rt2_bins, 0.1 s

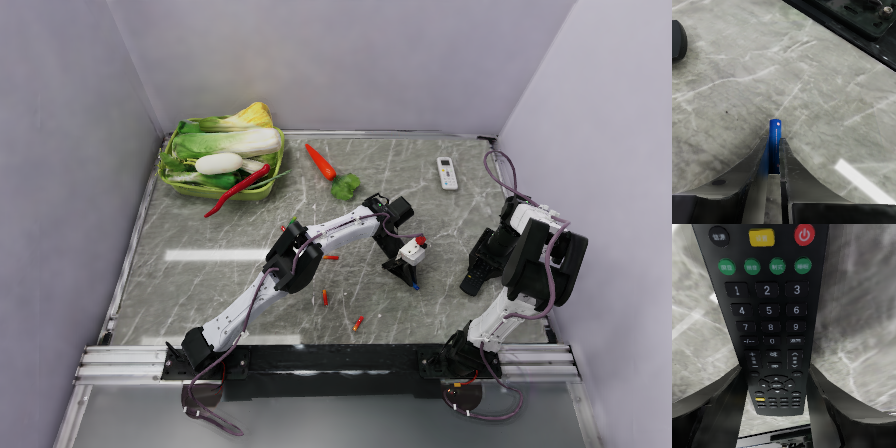R 244 -407 19, 0 0 -100, -62 -79 0, 48. L 202 -210 42, -71 -61 -35, -65 76 1, 9. Camera -181 20 953, 52 -3 -85, -1 -100 2

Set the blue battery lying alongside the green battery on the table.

0 128 128 128 128 128 128 246 127 128 125 128 128 128 255
